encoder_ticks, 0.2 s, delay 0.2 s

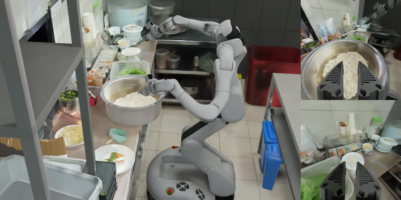R joints -75 -74 16 -102 105 -43 -49, 470 -594 274, 70 -36 -61, -45 -89 0, 43. L joints 67 48 3 -131 -32 56 -42, 356 59 217, 40 -73 -56, -87 -49 1, 59. Base. Camera 64 2137 1491, 10 -84 -54, -99 -12 0
1199,1210,2234,882,3240,1556,1491,43,2805,2594,2087,561,1685,2681,1567,59,0,0,2048

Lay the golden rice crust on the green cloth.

1210,1228,2239,880,3226,1534,1485,44,2564,2661,2317,606,1741,2744,1461,60,0,0,2048
